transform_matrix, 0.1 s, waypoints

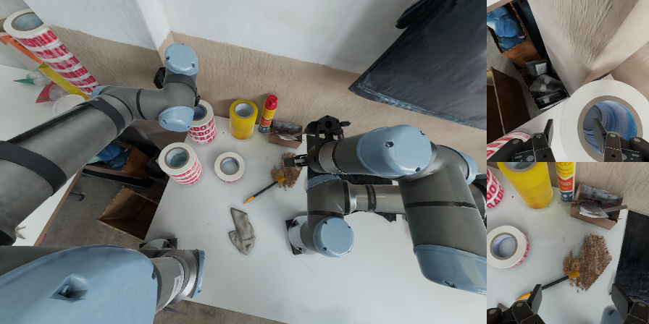R 249 -247 270, 34 0 -94, 0 -100 0, 87. L 540 148 198, 26 22 -94, 64 -77 0, 55. Camera 77 7 751, 37 -12 -92, -15 -99 7
right matrix: 0.941 -0.002 0.340 0.249 -0.002 -1.000 -0.001 -0.247 0.340 0.000 -0.941 0.270; gripper: 0.087
left matrix: 0.719 0.644 0.262 0.540 0.604 -0.765 0.222 0.148 0.343 -0.001 -0.939 0.198; gripper: 0.055

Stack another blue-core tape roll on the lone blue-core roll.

right matrix: 0.938 -0.003 0.346 0.249 -0.002 -1.000 -0.001 -0.247 0.346 0.001 -0.938 0.270
left matrix: 0.718 0.646 0.262 0.538 0.606 -0.764 0.223 0.146 0.344 -0.002 -0.939 0.151
